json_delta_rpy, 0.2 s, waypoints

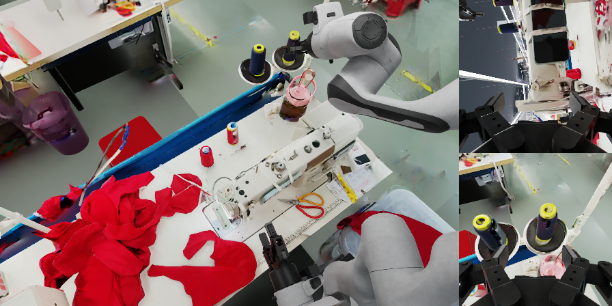R 599 -495 411, 65 -24 -72, -35 -94 0, 70. L 255 -111 203, 96 -26 -3, 0 11 -99, 85. Camera 143 91 1037, 40 -28 -88, -57 -82 0

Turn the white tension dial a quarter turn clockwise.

{"right": {"position": {"x": 0.1, "y": -0.2, "z": -0.3}, "rotation": {"roll": -0.1, "pitch": -0.2, "yaw": 0.3}, "grip": 0.83}, "left": {"position": {"x": 0.7, "y": -0.2, "z": 0.8}, "rotation": {"roll": -0.2, "pitch": 0.0, "yaw": 0.3}}}
